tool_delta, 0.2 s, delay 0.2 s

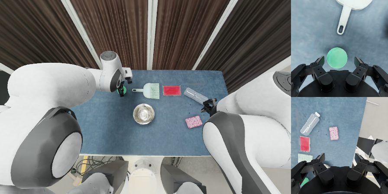R 256 514 101, -1 100 0, 15 0 -99, 85. L -167 748 365, -1 100 -2, 26 -2 -97, 85. Camera 800, 0 92 38, 100 1 0

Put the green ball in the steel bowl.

R518460530497501460500 L501494524502502500501
